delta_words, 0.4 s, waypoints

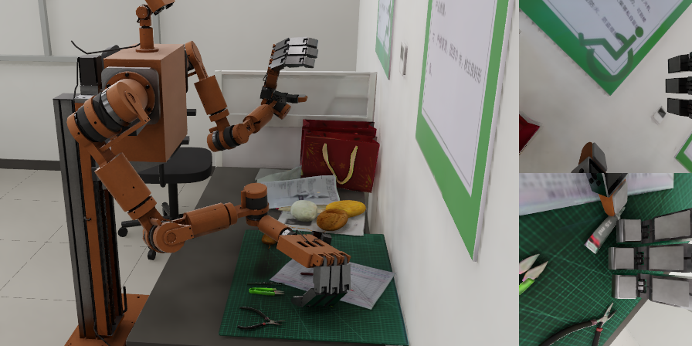R 164 861 1388, -14 99 5, 25 -1 97, 14, tips -137 -60 122, -118 -80 115, -90 -102 116, -69 -127 103. L 168 457 2171, 92 38 -8, 37 -92 -6, 121, tips -131 38 143, -217 178 106, -191 209 105, -162 233 93. Camera 866, 0 34 94, 100 0 0

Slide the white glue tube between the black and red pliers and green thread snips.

R left 2 near 1 tipaway 0 close 1t500500500i500500500m501501500r500500500 L right 1 up 1 away 3 tipaway 0t499499500i501499501m501499501r500500500
